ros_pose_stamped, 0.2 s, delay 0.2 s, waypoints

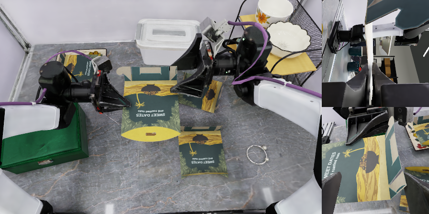R 347 -41 251, -3 100 1, 98 3 -20, 83. L 290 88 208, 1 -100 -1, 1 -1 100, 2. Camera -2 -8 707, 49 1 -87, 0 -100 -1
right_pose: {position: {x: 0.3466, y: -0.0407, z: 0.2514}, orientation: {x: -0.538, y: -0.454, z: -0.442, w: 0.556}}
right_gripper: {position: 0.0835}
left_pose: {position: {x: 0.2898, y: 0.0881, z: 0.2083}, orientation: {x: 0.709, y: 0.008, z: 0.000, w: 0.705}}
left_gripper: {position: 0.0017}

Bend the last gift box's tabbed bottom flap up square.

right_pose: {position: {x: 0.3155, y: -0.0399, z: 0.2473}, orientation: {x: -0.496, y: -0.506, z: -0.490, w: 0.508}}
right_gripper: {position: 0.0845}
left_pose: {position: {x: 0.2889, y: 0.0883, z: 0.2085}, orientation: {x: 0.709, y: 0.007, z: 0.000, w: 0.705}}
left_gripper: {position: 0.0000}
